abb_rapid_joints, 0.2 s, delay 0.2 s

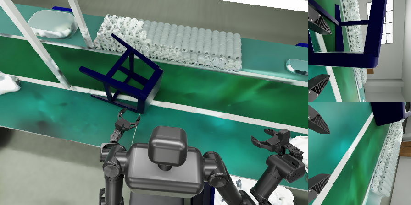R joints 30 -35 -76 -123 -9 48 94, 263 -548 226, 71 39 -59, 50 -87 2, 94. L joints 39 2 16 -146 5 14 -33, 375 207 157, 91 -41 -7, -42 -90 -10, 94. Camera -132 50 1244, 47 2 -88, 8 -100 2
T_ROB_R: MoveAbsJ [29.7,-35.0,-75.6,-122.7,-9.0,47.8,94.0], vmax, fine, tool0;
T_ROB_R: g_MoveTo 94.4;
T_ROB_L: MoveAbsJ [38.7,2.4,16.1,-145.9,4.6,13.8,-33.4], vmax, fine, tool0;
T_ROB_L: g_MoveTo 94.4;

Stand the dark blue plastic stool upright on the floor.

T_ROB_L: MoveAbsJ [40.8,4.8,13.3,-145.6,4.7,11.7,-30.8], vmax, fine, tool0;
T_ROB_L: g_MoveTo 94.0;
